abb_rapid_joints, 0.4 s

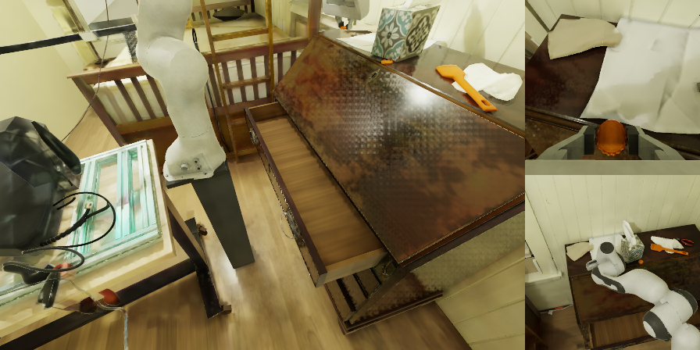R joints 25 20 -5 -105 -2 142 55, 652 237 314, 30 6 -95, 20 -98 0, 30. Camera 69 -627 528, 14 68 -72, 95 -29 -9
MoveAbsJ [25.0,19.6,-5.1,-104.9,-1.8,141.9,55.3], vmax, fine, tool0;
g_MoveTo 30.4;

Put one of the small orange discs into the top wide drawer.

MoveAbsJ [26.1,17.2,-5.8,-108.0,-2.7,143.0,57.3], vmax, fine, tool0;
g_MoveTo 25.8;
